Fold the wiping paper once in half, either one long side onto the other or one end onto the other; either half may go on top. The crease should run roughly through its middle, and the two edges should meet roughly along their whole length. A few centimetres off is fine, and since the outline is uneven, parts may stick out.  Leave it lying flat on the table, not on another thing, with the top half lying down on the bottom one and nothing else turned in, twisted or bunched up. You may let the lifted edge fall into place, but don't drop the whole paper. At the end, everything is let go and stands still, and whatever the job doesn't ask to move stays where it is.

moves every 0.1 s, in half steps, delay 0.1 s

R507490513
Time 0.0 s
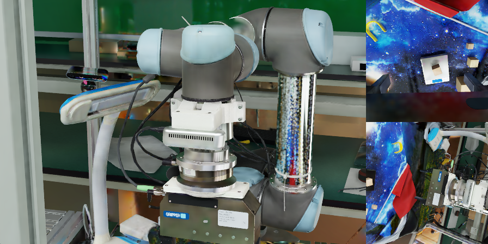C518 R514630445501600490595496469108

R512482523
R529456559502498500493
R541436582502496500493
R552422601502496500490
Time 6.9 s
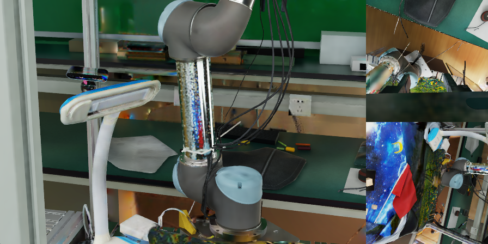C518 R563552641500600500600500506047

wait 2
R501502506
R508510521
R518520544
R524536568500498500500
R526550591502496500500
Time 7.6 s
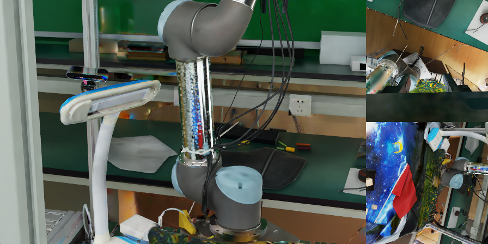C518 R566555648500600500600500507047

R521566610502494498500
R513582628
R498600642502496498500
R481616651502496500500
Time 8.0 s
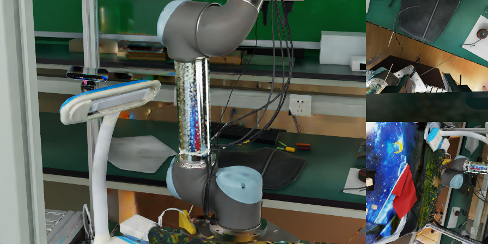C518 R568569670501600502600499509047

R459632655504494500500
R435648653504494500500
R410662643504494500500
R389670627504494500500
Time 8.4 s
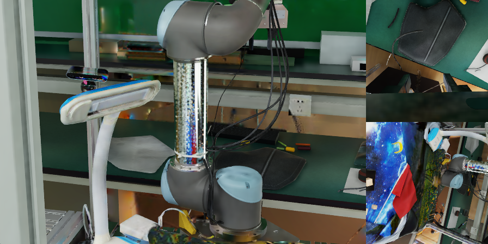C518 R558594698501600505599498513047

R370676607504492500500
R357678582504492502500
R349676557502494502500
R349670533502496502500
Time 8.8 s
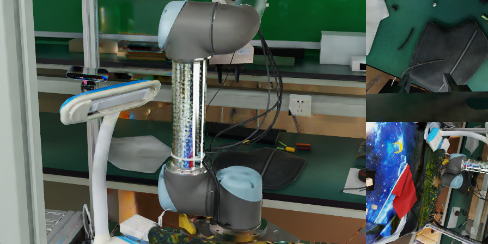C518 R533626714500600508598499517047

R354660514502496502500
R366646495504494502500
R379630480502494502500
R396612471
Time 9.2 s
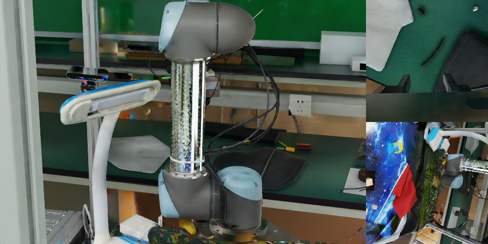C518 R508653715498600510598500521047

R416590471500498502500
R440566475
R465542483
R485520493
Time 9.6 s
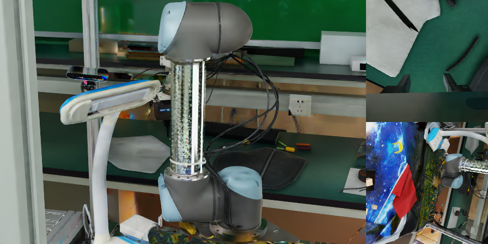C518 R495666710497599510598500522047

R498506498
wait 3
R499504506502498500500
R494512526506496502500
R487522553511494507500
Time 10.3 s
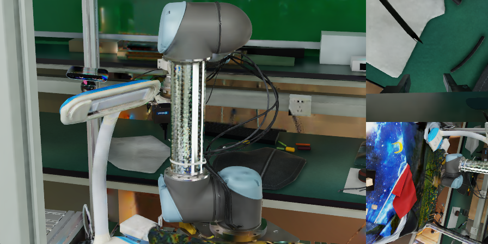C518 R495667711497599511597500523047

R481534579517494509500
R478540598523492512500
R475544610527490512500
R476544616529488514500
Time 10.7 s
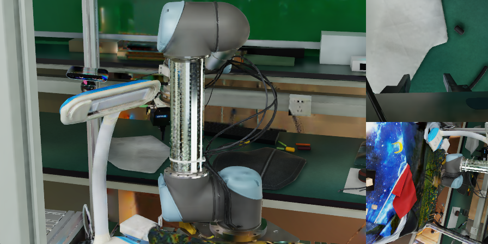C518 R491674728489596524596504528047

R478544617531486513500
R480542613531486511500
R481538601531486509500
R486532589531486509500
